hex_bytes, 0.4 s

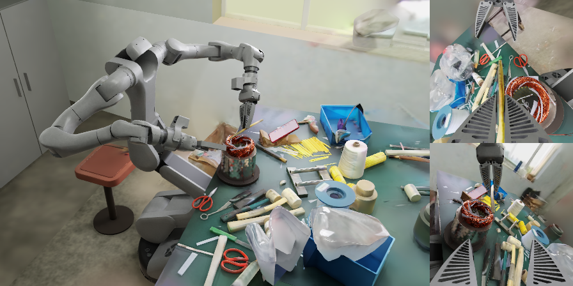R 1 958 1361, 82 46 34, 55 -51 -66, 119. L 136 953 1531, -11 71 -70, -62 50 60, 14. Camera 1226, 0 56 83, 100 0 0

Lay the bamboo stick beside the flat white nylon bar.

8008008008008008000108B37A28FB7A6845855FFF
